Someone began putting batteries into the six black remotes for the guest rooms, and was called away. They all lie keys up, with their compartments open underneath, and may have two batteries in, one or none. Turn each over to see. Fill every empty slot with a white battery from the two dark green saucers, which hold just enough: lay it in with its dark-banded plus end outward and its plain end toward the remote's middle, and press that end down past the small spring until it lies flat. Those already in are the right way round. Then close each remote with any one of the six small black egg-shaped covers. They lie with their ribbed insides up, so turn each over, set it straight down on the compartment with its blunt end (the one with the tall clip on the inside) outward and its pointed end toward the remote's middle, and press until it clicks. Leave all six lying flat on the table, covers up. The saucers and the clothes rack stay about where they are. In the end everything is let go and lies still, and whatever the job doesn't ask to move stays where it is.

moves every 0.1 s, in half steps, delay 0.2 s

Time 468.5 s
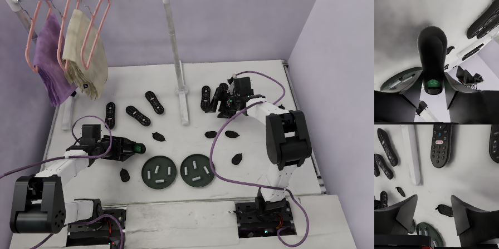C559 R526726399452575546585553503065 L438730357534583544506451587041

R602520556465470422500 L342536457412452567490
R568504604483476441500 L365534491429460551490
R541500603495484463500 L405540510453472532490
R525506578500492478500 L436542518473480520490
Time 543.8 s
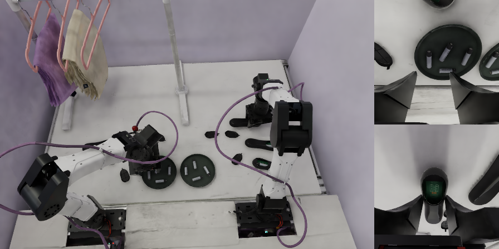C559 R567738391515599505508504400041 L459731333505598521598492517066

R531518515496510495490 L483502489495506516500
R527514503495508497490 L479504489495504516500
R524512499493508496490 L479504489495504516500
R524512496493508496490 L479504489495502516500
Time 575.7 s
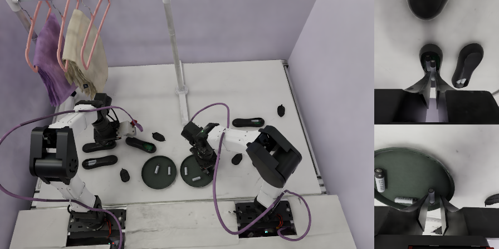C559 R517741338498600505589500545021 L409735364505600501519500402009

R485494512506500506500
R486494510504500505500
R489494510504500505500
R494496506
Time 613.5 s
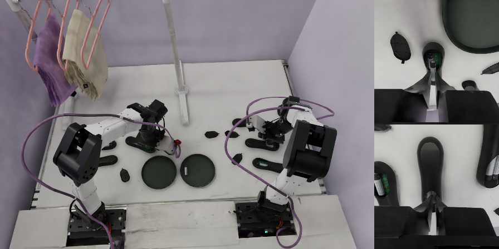C559 R581737366467594507516498599003 L453733363505600501463503407009

R485568442471500508500 L494516494
R483568441471500508500 L496514495
R485568442471500508500 L498512499
R485566442471500508500 L500508500
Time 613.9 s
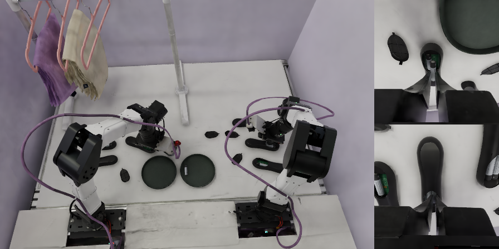C559 R581737366468594508516497599003 L453734362505600500463502407009

R485566442471500508500
R483568441471500508500
R485566442471500508500
R485568442471500508500
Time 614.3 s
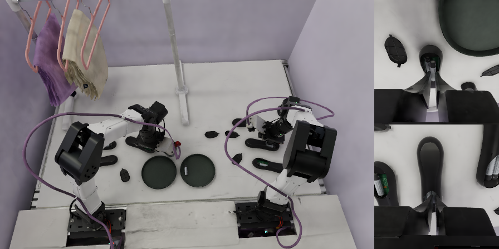C559 R581737366468594508516497599003 L453736362504600499463501407009

R490542460478500505500 L500498500500500500514
R495516478486500503500 L500498500500500500505
R498482489489500502500
R501454498493500500500 L500498500500500500495
R501438498493500500500
R504426505
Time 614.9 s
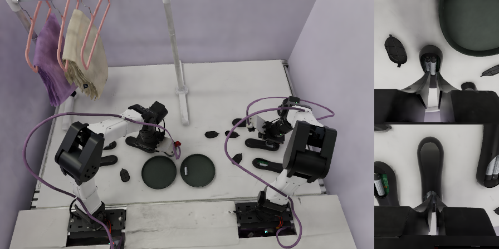C559 R581736365467594507516498599004 L453736362504600499463501407014

R502444501
R501466496
R500484493494500501500
R501490496
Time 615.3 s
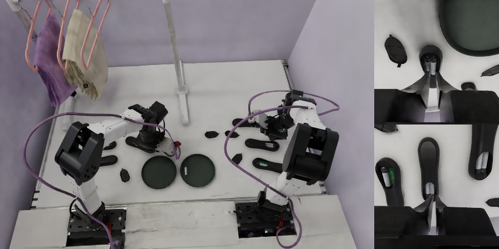C559 R581728366467594507516498599004 L453736362504600499463501407013

R502490501
R502490501
R502490504
R502494504
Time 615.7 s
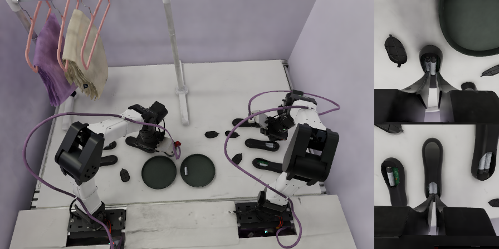C559 R581728365467594505516500599004 L453736362504600499463501407013

hold
hold
hold
hold
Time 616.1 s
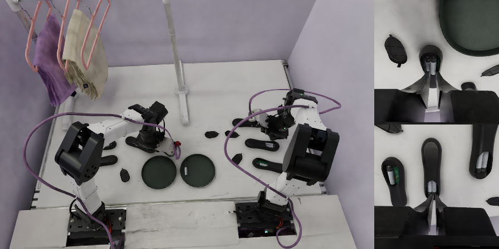C559 R581726366467594506516500599004 L453736362504600499463501407013

hold
L502500501501500498493
L501502503500500500493
L501512503
L501522503
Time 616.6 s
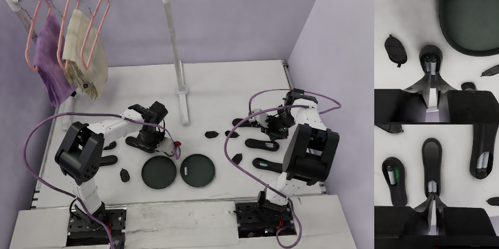C559 R581726366467594505516500599004 L453736362504600499463501407007

L498540496
L492554490495500504500
L481566471487500508500
L472574455481500511500
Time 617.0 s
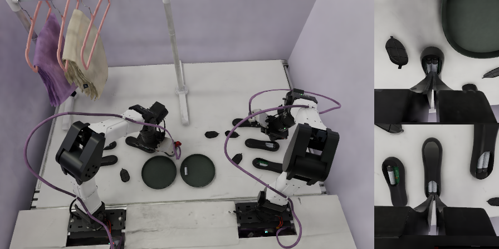C559 R581727365467594505516500599004 L453737362504600500463501407003

L466580447477500514500
L459590438472500518500
L463586440473500516500
L463586440471500515500
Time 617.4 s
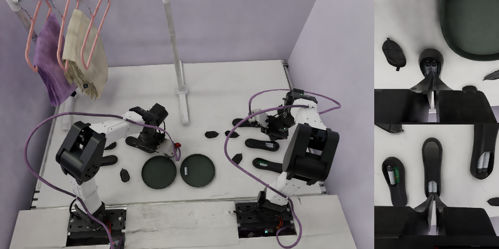C559 R581727365467594505516500599004 L453738362504600501463502407003

L462580442472500513500
L463580443472498513500
L463580443472500513500
L463582443471500515500
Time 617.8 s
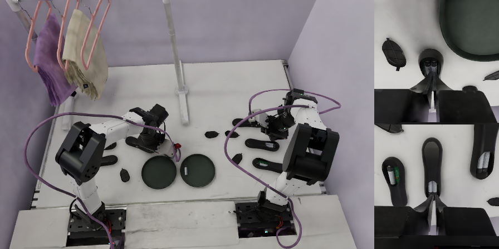C559 R581727365467594505516500599004 L453738362503600502462503407003

L463580443471500515500
L463580443471500515500
L463578443472498513500
L472558455477498509500
L480538468481500507500
L491502485489500502500
L499468497494500498500
L491442499497486498500
L484416499499474494500
L450414489503432492500
L415414476505394489500
L388428468507358485500
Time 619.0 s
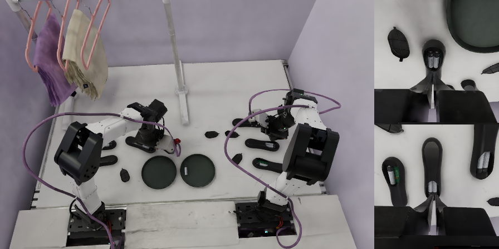C559 R581727365467594505516500599004 L452734363503600501466502406003

L373444461506338483500
L370468451505330482500
L372482451504326479500
L377494454508328477500
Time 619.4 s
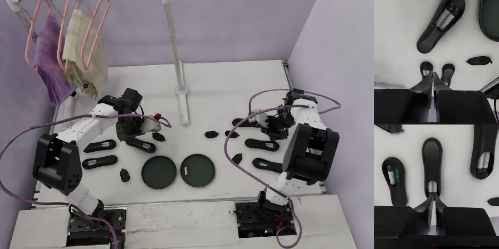C559 R581727365467594505516500599004 L433721362506599512535509407003

L380500460512328477500
L408504473516356479500
L433504485516384482500
L473502501515432488500
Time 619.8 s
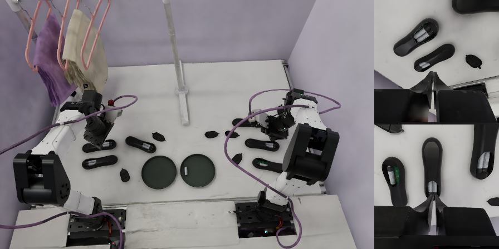C559 R581727365467594505516500599004 L410720353500599517594505467003

L495502508513464492500
L508500513510486495500
L508500510508494495500
L506500509507496497500
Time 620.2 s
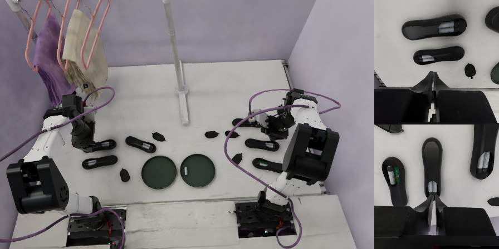C559 R581727365467594505516500599004 L403720351497598520600502505003

L507498507507498497500
L506498506507500497500
L504498505
L502500504
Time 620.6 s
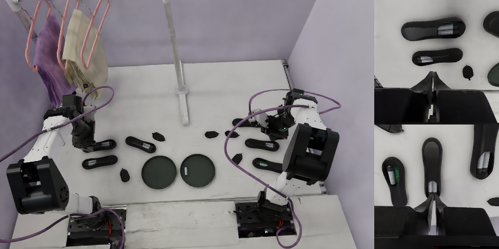C559 R581727365467594505516500599003 L403720351497598521600501507003

hold
hold
hold
hold
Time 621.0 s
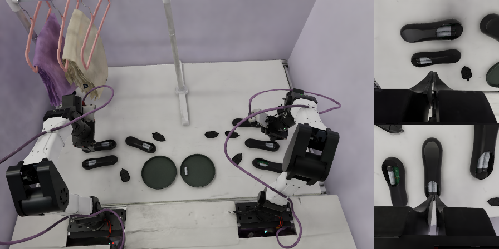C559 R581727365467594505516500599003 L404720352499597524600500507003

R478496493495508497518
R459494486489516495518
R410488470480536487514
R376484455474554481500
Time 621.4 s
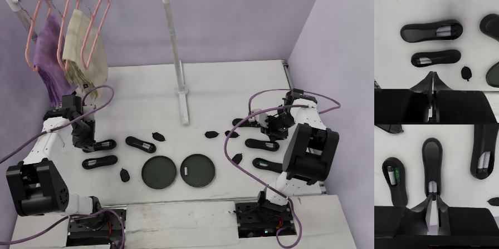C559 R580727365467594504517501599014 L404720352499597524600500507003

R353480440475572476500
R350484429474586474500
R355494425480598473500
R359500427485604471500
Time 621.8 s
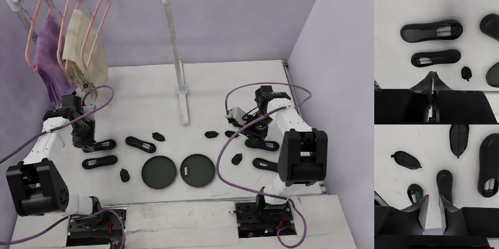C559 R559724361475597499531509595021 L404720352499597524600500507003

R357506434496608473500
R357512441504610476500
R353518450511610483500
R348520459519610489500
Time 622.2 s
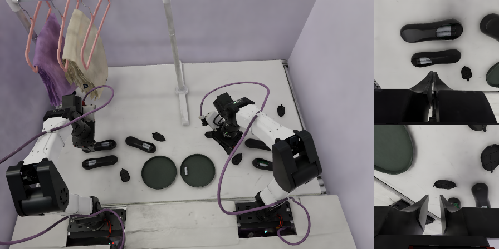C559 R535724349488599497564510576021 L404720352499597524600500507003

R344520465525608497500
R342522469531606504500
R369518482529592507500
R396514492527578510500
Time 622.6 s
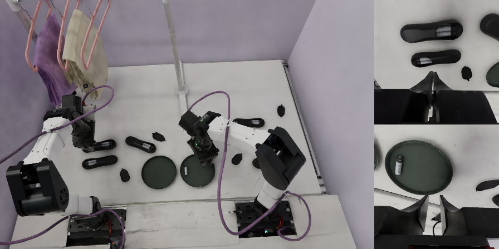C559 R515727339496600503588502548021 L404720352499597524600500507003

R439504510521556509500
R468498520517538506500
R483494522514522504500
R490494520511512502500
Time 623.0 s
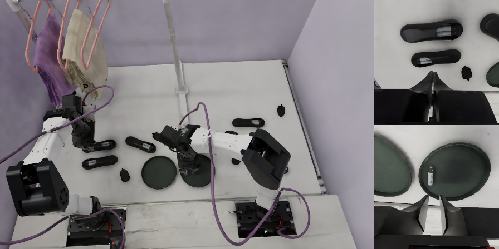C559 R497731333498599513599500514021 L404720352499597524600500507003

R491496518511508502500
R492496516509506501500
R494496513509504501500
R496498509
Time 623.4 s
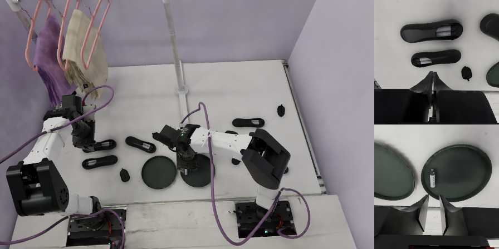C559 R496731335498599516600501507021 L404720352499597524600500507003

R497498505
hold
hold
hold
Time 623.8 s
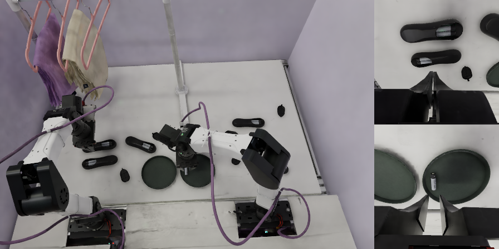C559 R496730336498598519600501505021 L404720352499597523600500507003

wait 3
R491510513513498506500
R481520529528498509500
R489536521526498507500
R505552503516498501500
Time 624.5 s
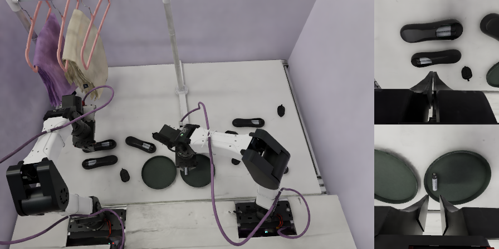C559 R495730337497598522600502506021 L404720352499597523600500507003

R519550493505500496500
R523544491499502494500
R522534493499502494500
R522528493499502494500
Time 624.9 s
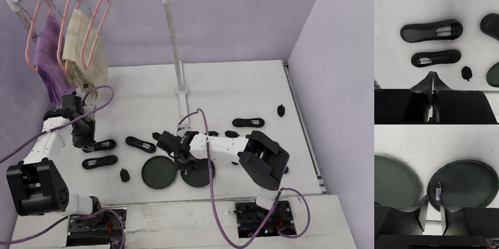C559 R493735338494596529600504508021 L404720352499597523600500507003

R520522491
R519518493
R520516491499502494500
R522518493497502493500
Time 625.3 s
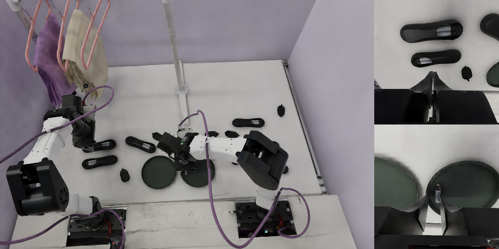C559 R493737338494595529600504507021 L404720352499597523600500507003

R519514493497502493500
R510508495
R506504499
R506504499
